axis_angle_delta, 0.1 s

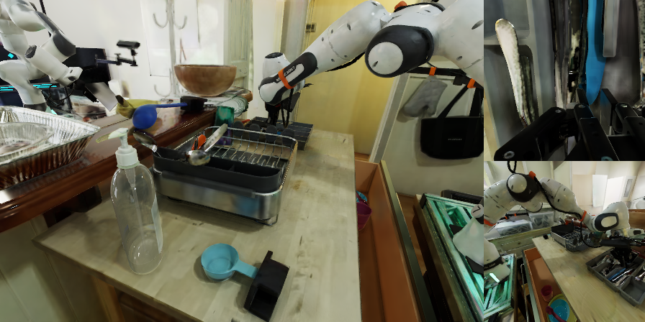R 684 -417 34, 3 -34 -94, -1 94 -34, 21. Camera 383 616 387, 36 -82 -45, -91 -42 3

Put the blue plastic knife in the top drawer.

position: 0.2 -0.1 -0.4; gripper: 2.2
